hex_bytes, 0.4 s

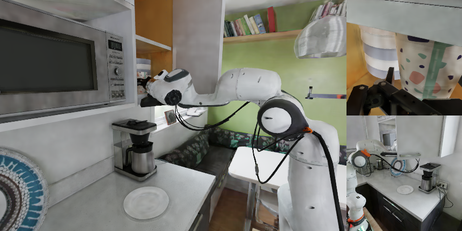R -175 -12 933, -51 -22 83, -85 0 -52, 84. Camera 613, 0 20 98, 100 -1 0

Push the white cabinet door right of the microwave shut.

7978016D67FE8467F800F
